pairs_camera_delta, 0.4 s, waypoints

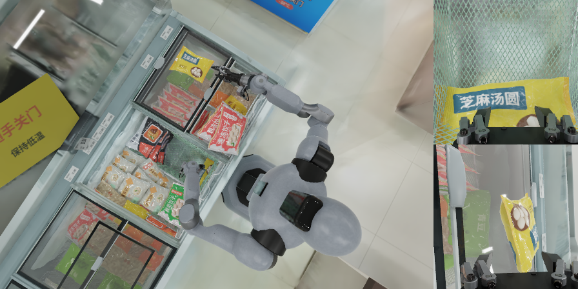R -13 -428 1244, -81 -40 43, -31 -33 -89, 70. L -109 199 1563, 15 16 98, 47 -88 7, 63. Camera 1627, 2 -10 -99

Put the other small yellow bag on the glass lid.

R: position x=+18 y=+8 z=-10 rotation rx=-0.1 ry=+0.5 rz=+0.0 grip=-1 | L: position x=+2 y=+3 z=+10 rotation rx=-0.1 ry=+0.1 rz=+0.1 grip=+1
